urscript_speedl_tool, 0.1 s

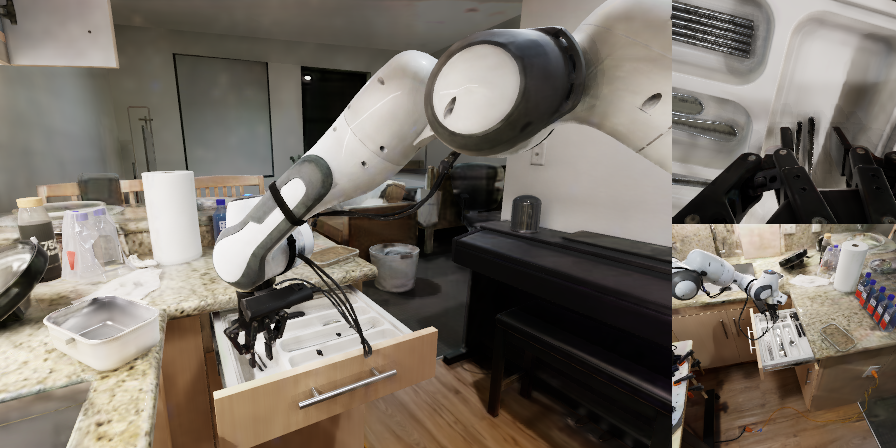R -168 430 613, 1 100 0, -78 0 -63, 31. Camera 344, 0 22 97, 100 2 0

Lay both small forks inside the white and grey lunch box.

speedl(in_tool([0.003, 0.001, 0.028, 0.00, 0.00, 0.00]), a=5)
rq_move(162)
